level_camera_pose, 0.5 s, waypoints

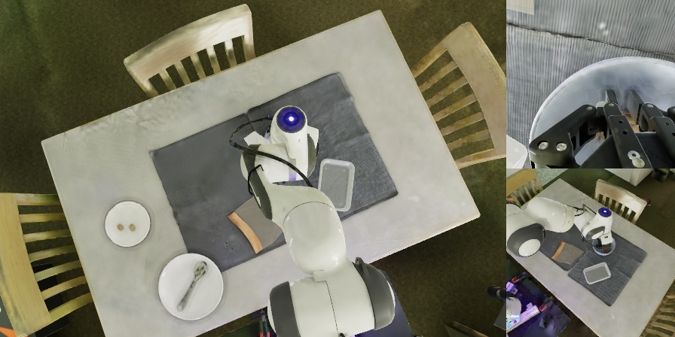R 87 1271 253, 0 100 0, -53 -1 85, 20. Camera 1294, 0 99 14, 100 0 0
R522818313500600500447499585020

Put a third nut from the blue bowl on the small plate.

R526818315500600500447500585019
